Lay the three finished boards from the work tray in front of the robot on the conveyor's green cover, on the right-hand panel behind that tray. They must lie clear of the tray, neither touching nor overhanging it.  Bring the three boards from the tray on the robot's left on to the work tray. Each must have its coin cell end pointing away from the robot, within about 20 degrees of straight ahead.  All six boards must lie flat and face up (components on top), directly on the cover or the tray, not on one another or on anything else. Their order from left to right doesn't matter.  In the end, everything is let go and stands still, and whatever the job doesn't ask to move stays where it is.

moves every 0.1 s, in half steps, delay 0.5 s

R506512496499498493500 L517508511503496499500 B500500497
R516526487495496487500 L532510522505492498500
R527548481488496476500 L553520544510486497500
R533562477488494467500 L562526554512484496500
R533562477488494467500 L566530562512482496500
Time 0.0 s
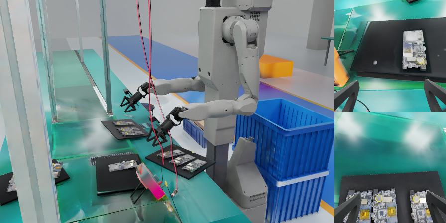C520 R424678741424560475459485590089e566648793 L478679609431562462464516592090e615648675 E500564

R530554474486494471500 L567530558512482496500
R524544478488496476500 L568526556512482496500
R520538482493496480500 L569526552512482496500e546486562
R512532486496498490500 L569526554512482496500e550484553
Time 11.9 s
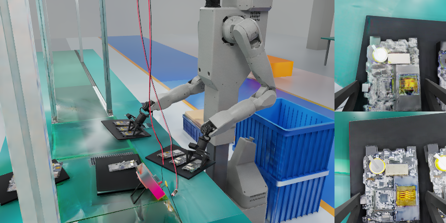C520 R437719727444579474457499590088e562648787 L538721621463580452422501562090e649641694 E500564

R500500500500500500494 L500502500499500502494
R500500500500500500488 L503502499500500500488
R498500504502500501488 L503502499500500500488
R498498504502500501488 L503500499500500500488
R499498502500500500488 L503498499500500500488
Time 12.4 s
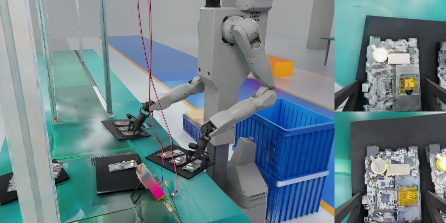C520 R437719727444579474457500590088e562648787 L538721621463580452422501562090e649641694 E500564

R499478502500500500494 L500478500500500500494
R499460502500500500494 L499460502500500500494
R492434477499500502494 L479436515499504502494
R485422457501500503504 L463424526499508502504
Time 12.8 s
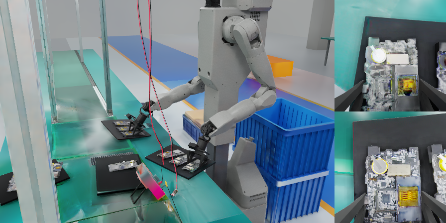C520 R438719726445579473457500590072e562648787 L538721621462579452422500562072e649641694 E500564

R481436410500498500500 L436440545498514504500
R469448369498496499500 L415462560498518506500
R467466344496494498500e432486407 L406484565498520504500
R467482344497494497500e426478407 L403488558498520506500
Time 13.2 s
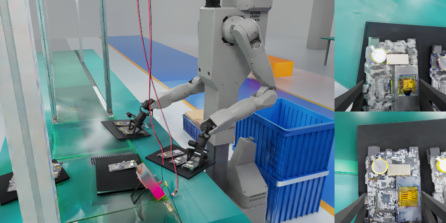C520 R438716726445580474456500590072e563648787 L537718621462579453422500563072e650641695 E500564

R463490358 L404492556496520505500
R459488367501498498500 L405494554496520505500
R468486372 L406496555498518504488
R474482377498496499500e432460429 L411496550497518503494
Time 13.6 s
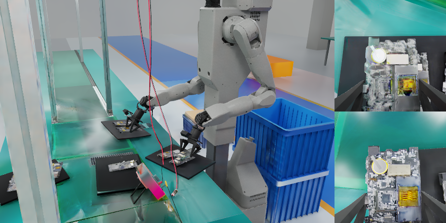C520 R435706713446580475456498590072e559648779 L527707630457579456428500570072e648641695 E500564

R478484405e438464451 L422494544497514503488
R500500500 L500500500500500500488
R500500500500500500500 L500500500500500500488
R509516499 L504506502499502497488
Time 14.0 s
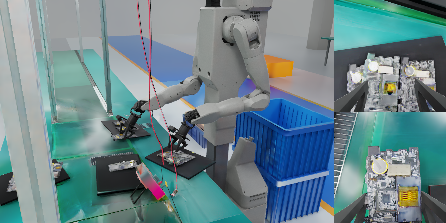C520 R429706683449582474453499588072e545642759 L506706644448576462440500580061e638645692 E500564

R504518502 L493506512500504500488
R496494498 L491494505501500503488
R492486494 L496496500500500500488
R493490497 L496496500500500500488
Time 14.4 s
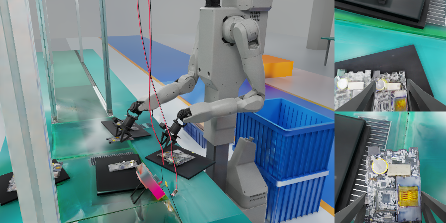C520 R426701666449581471451501587072e536637749 L494705651443575465447499585043e630647691 E500564

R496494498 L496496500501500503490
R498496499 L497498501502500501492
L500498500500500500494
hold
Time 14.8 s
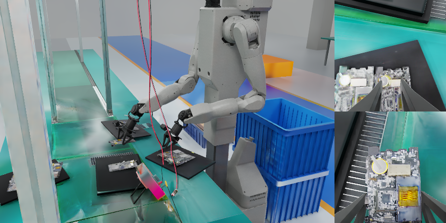C520 R429706668451583473451500587072e537638750 L497707651445576465447501585022e632647690 E500564

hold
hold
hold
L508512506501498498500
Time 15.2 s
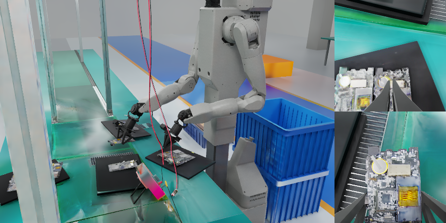C520 R428705668451583472451500587072e537637750 L496707651445575465447501585002e631647690 E500564

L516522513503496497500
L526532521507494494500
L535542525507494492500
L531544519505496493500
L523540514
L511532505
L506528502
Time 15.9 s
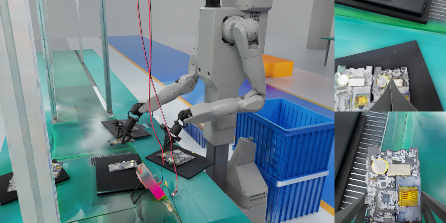C520 R428705668451583472451500587072e537637750 L497708652445576465446500584000e631647691 E500564

L503522499
L502518501
L501512503
L505510504e505500489
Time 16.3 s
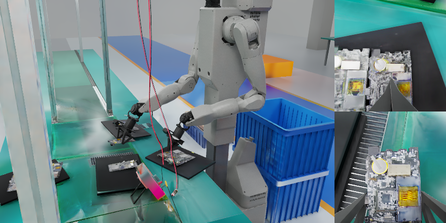C520 R428705668451583472451500587072e537637750 L502715655449579466444500583000e633646694 E500564

L497508514e499500493
L491508522
L483506532
L474506543
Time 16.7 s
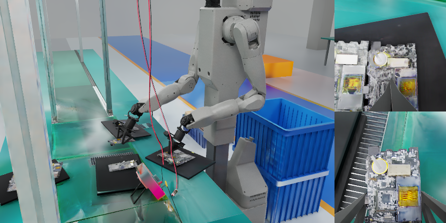C520 R428705668451583472451500587072e537637750 L503719655450579465443500582000e633646694 E500564

L475504546506502500500
L481504542506502500500
L494502526e498502495
L501502509e502502484
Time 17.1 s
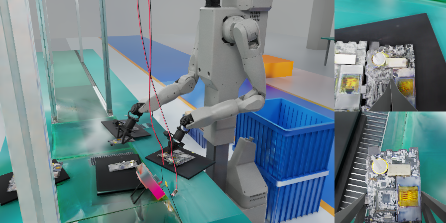C520 R428705668451583472451500587072e537637750 L502719656450578463442502582000e632646694 E500564

L502498501
L502492496
L501492498
hold
